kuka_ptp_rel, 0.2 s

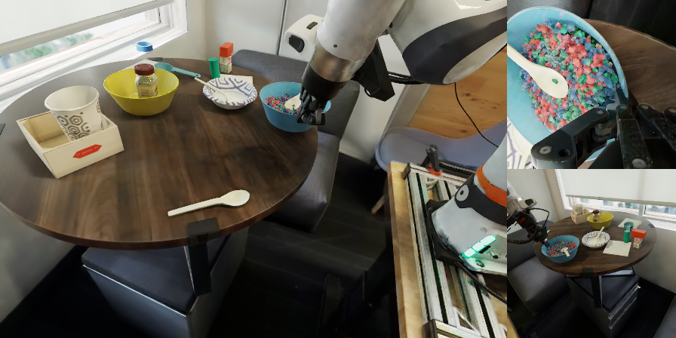R joints 11 -17 -7 -157 -44 140 14, 412 -30 76, 18 -39 -90, -38 82 -43, 3. Camera 371 508 379, 19 -72 -67, -94 -34 10

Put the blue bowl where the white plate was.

PTP_REL {A1 0.22, A2 -0.06, A3 -0.18, A4 0.05, A5 -0.04, A6 -0.09, A7 0.02}
GRIP(0.0)
